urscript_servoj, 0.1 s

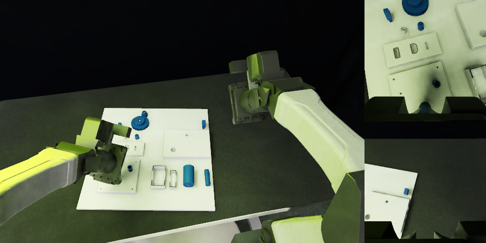R joints 0 72 59 -37 -1 0, 316 -250 158, 65 1 -76, 1 -100 -1, 30. L joints -26 82 43 -21 1 1, 266 118 39, 45 -24 -86, -45 -89 1, 14. Camera -115 1 703, 64 -13 -76, -19 -98 0
servoj([-0.0065, 1.2633, 1.0375, -0.6429, -0.0151, -0.0061]) # right
rq_move(150) # right
servoj([-0.4553, 1.4361, 0.7568, -0.3657, 0.0179, 0.0100]) # left
rq_move(208) # left

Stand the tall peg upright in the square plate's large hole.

servoj([0.0417, 1.2883, 1.0578, -0.6941, 0.0153, 0.0460]) # right
rq_move(87) # right
servoj([-0.4576, 1.4017, 0.7649, -0.4133, 0.0074, 0.0056]) # left
rq_move(148) # left
